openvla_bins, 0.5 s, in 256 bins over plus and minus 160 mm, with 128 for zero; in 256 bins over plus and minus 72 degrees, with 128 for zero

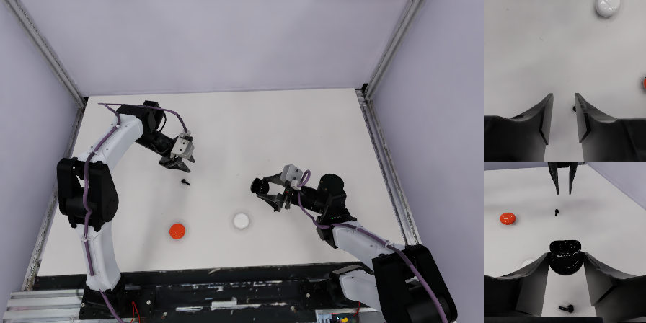R 62 73 840, -92 -30 27, 38 -86 35, 49. L -164 10 922, 76 47 45, -32 87 -37, 31. Camera 918, 0 -50 -86

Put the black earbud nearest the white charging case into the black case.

128 128 128 128 128 128 22 112 132 148 126 126 129 94
